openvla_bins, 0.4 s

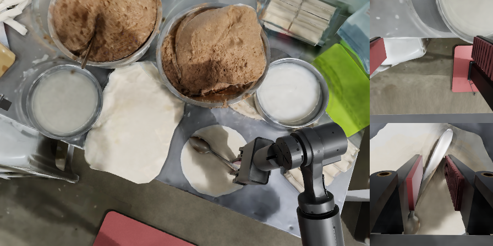R 140 123 921, -10 20 97, -23 95 -22, 24. L -465 -57 817, 3 21 98, 93 36 -11, 86. Camera 947, 0 -22 -98

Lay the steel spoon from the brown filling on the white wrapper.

134 122 83 126 128 127 142 128 128 128 128 128 128 255
